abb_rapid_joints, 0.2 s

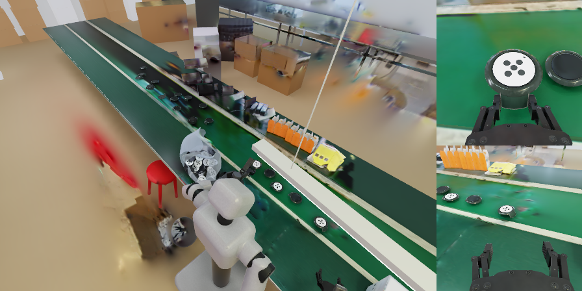R joints -39 18 72 -119 33 26 71, 267 -440 238, 90 35 -24, 37 -93 3, 72. L joints -9 36 23 -100 -47 28 35, 566 313 63, 88 17 -44, 14 -98 -11, 38. Camera -299 -321 1348, 45 55 -70, 77 -64 0
T_ROB_R: MoveAbsJ [-39.3,18.5,71.9,-119.1,32.5,26.3,71.0], vmax, fine, tool0;
T_ROB_R: g_MoveTo 72.4;
T_ROB_L: MoveAbsJ [-9.3,36.5,22.6,-100.5,-46.8,28.3,35.2], vmax, fine, tool0;
T_ROB_L: g_MoveTo 38.2;

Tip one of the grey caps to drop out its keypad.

T_ROB_L: MoveAbsJ [-7.5,44.1,23.5,-103.1,-44.3,25.0,26.2], vmax, fine, tool0;
T_ROB_L: g_MoveTo 0.0;
